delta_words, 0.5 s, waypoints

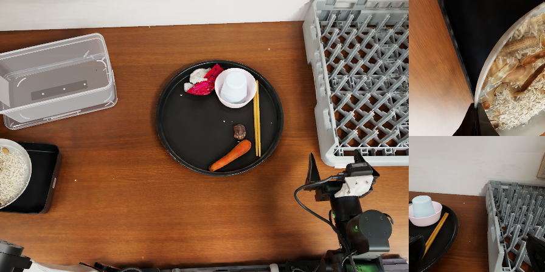R 288 710 229, -6 7 100, 100 -6 6, 94. L -539 789 126, 3 94 33, 34 -32 89, 2. Camera 893, 0 93 37, 100 0 0

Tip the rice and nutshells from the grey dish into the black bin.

R right 0 L left 35 up 2 away 2 tipaway 1 cw 1 tipleft 1 close 2
